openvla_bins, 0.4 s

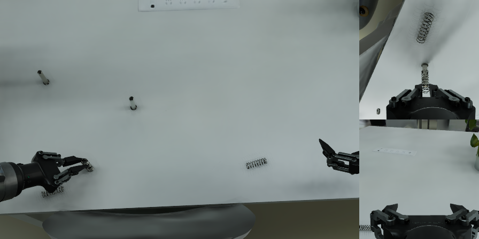R 357 30 889, -25 -52 82, 95 -28 12, 103. L -225 103 937, 60 -9 80, -54 -78 31, 15. Camera 968, 0 -37 -93

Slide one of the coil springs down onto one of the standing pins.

128 128 128 128 128 128 255 129 131 136 128 128 128 0
